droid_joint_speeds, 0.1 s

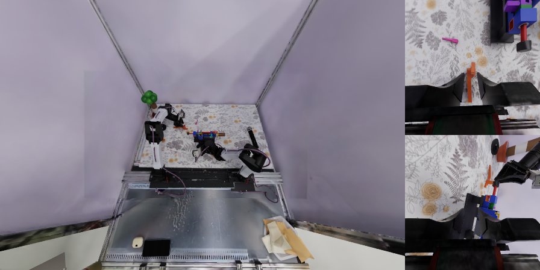R joints 56 91 34 27 -3 -68, 252 23 73, 45 74 -50, 57 19 80, 40. L joints -2 132 111 -64 52 85, 456 181 71, 2 -78 -62, -100 -1 -1, 33. Camera -175 -4 972, 50 0 -87, 1 -100 0

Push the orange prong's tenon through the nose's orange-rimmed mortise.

[0.00, 0.00, 0.00, 0.00, 0.00, 0.00, 0.54, -0.03, 0.06, 0.00, 0.03, 0.00, -0.03, 0.63]
